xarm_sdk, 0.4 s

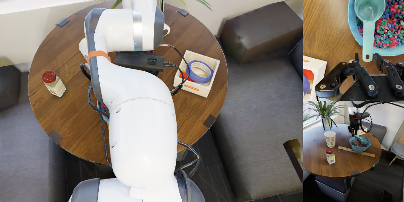R 692 -10 74, -17 1 -98, 11 99 -1, 40. Camera 238 -47 791, 46 0 -89, 1 -100 0
arm.set_servo_cartesian([692.1, -10.3, 73.9, -179.3, -10.0, 173.5])
arm.set_gripper_position(385)

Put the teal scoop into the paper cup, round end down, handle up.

arm.set_servo_cartesian([692.4, -8.0, 72.4, -179.8, -10.2, 173.8])
arm.set_gripper_position(387)
